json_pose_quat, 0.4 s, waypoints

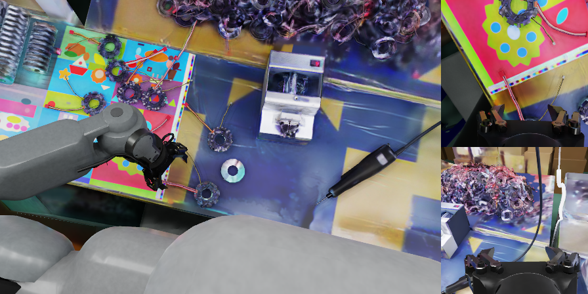R 297 -463 269, 78 28 -57, 34 -94 0, 89. L 214 147 52, -10 -25 -96, 92 -39 0, 75. Camera 108 12 1133, 18 4 -98, 23 -97 0
{"right": {"position": [0.297, -0.463, 0.269], "rotation": [0.081, -0.872, -0.150, -0.459], "gripper": 0.089}, "left": {"position": [0.214, 0.147, 0.052], "rotation": [0.078, 0.826, 0.546, -0.115], "gripper": 0.075}}

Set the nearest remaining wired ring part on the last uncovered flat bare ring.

{"left": {"position": [0.267, 0.307, 0.050], "rotation": [0.097, 0.755, 0.638, -0.113], "gripper": 0.076}}
